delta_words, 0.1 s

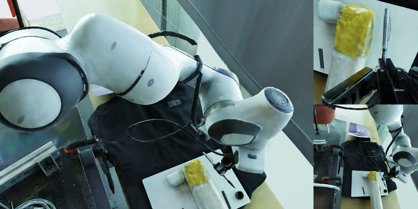R 202 760 301, -16 99 -6, 78 16 60, 8. Camera 862, 0 81 59, 100 0 0

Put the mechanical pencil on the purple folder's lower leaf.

R right 2 up 9 near 1 tipaway 0 close 8
